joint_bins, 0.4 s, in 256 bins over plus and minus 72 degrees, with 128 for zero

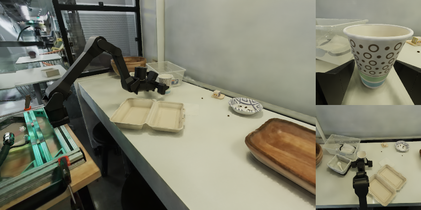R joints -1 140 66 61 5 1, 581 -22 56, 97 -9 -23, -9 -100 1, 74. Camera -60 -685 392, 59 67 -45, 74 -67 -3

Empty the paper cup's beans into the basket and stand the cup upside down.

128 134 135 127 128 128 208
